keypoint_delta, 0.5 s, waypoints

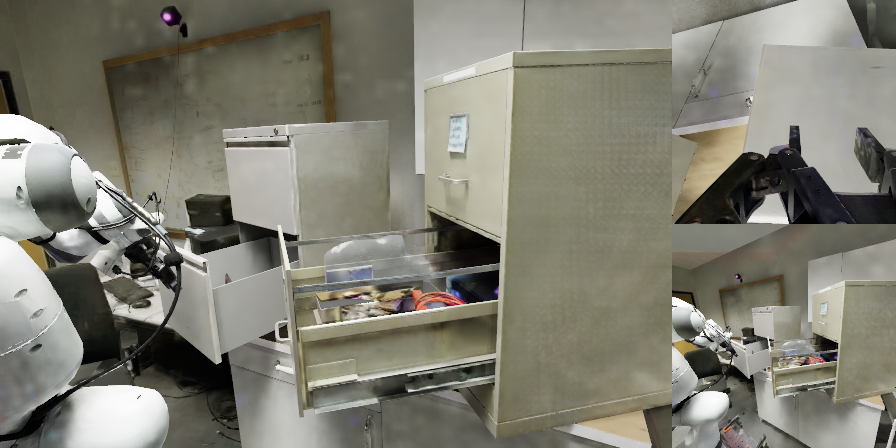R -456 382 974, 33 89 31, -70 1 71, 42. Camera 662, -1 24 97, 100 6 0

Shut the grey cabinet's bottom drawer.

R532511524507494508508493509
